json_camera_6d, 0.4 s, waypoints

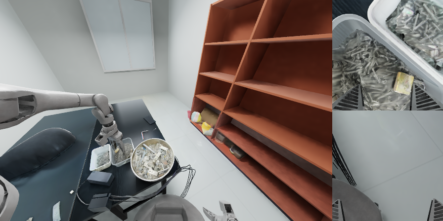R 305 633 591, 2 46 89, 100 -1 -2, 119. L -351 284 694, 0 84 54, -94 -19 29, 67. Base. Camera 675, 0 -84 -54
{"right": {"position": [0.305, 0.633, 0.591], "rotation": [0.003, -0.890, 0.456, 1.000, -0.007, -0.020], "gripper": 0.119}, "left": {"position": [-0.351, 0.284, 0.694], "rotation": [-0.351, 0.506, -0.788, -0.937, -0.192, 0.293], "gripper": 0.067}, "base": [0.000, 0.000, 0.000]}

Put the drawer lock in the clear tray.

{"right": {"position": [0.305, 0.633, 0.591], "rotation": [0.001, -0.890, 0.456, 1.000, -0.009, -0.020], "gripper": 0.119}, "left": {"position": [-0.351, 0.282, 0.693], "rotation": [-0.353, 0.507, -0.786, -0.936, -0.195, 0.294], "gripper": 0.069}, "base": [0.000, 0.000, 0.000]}
